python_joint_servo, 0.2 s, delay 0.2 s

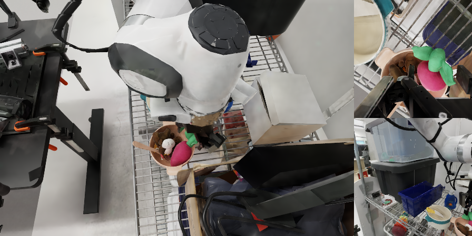R joints -6 64 -16 -60 17 120 113, 735 -197 94, -3 4 -100, 70 -72 -5, 62. Camera 689 -403 611, 2 45 -89, 100 -6 0
arm.servo_j([-0.107, 1.117, -0.274, -1.056, 0.301, 2.088, 1.972])
arm.gripper.move(0.062)

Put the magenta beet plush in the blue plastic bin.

arm.servo_j([-0.107, 1.117, -0.274, -1.056, 0.303, 2.088, 1.972])
arm.gripper.move(0.022)
